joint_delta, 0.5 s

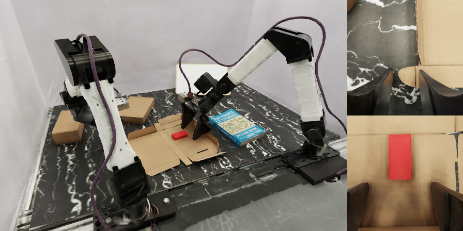R joints 36 115 62 -2 -46 -45, 287 27 21, -9 81 -58, 99 11 0, 87. L joints 16 117 70 -52 52 103, 348 285 21, 12 -79 -60, -99 -12 -4, 34. Camera -352 336 506, 80 -31 -51, -36 -93 0

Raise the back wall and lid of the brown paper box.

R500504502495502501501 L515528491437593570501
